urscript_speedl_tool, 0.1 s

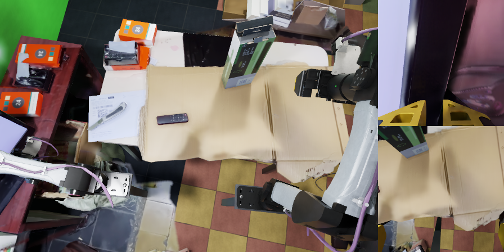R 343 588 285, 3 90 44, 99 2 -11, 93. L -693 1072 210, -65 57 50, 61 78 -10, 10. Camera 1088, 1 96 29, 100 -1 0

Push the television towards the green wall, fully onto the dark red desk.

speedl(in_tool([0.000, 0.000, 0.000, 0.00, 0.00, 0.00]), a=5) # right
rq_move(0) # right
speedl(in_tool([-0.005, -0.073, 0.010, 0.13, 0.08, -0.03]), a=5) # left
rq_move(229) # left
